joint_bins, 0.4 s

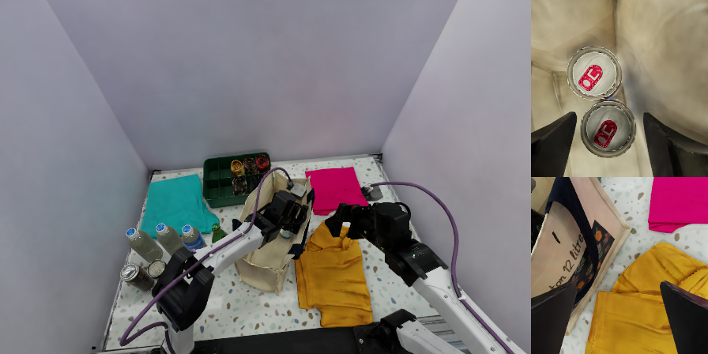R joints 16 54 47 -21 -2 20, 300 -197 231, 83 29 -48, 14 -94 -32, 85. L joints -45 111 82 -11 -7 -6, 381 -55 131, 62 -46 -64, -59 -81 0, 68. Camera -42 51 901, 62 -4 -78, -9 -100 -2

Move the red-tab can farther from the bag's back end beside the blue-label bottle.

128 128 128 128 128 128 255 128 128 128 128 128 128 59
